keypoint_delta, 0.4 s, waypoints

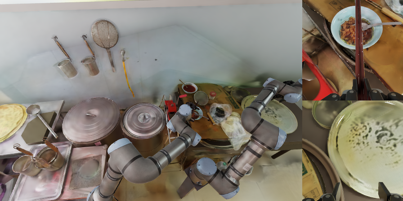R 1081 895 817, 14 94 31, 91 0 -41, 61. L 299 966 676, 27 88 40, 82 1 -58, 14. Camera 1198, 0 74 67, 100 0 0

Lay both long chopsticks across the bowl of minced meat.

R500500500496500502504500498 L572564604493500503517500489
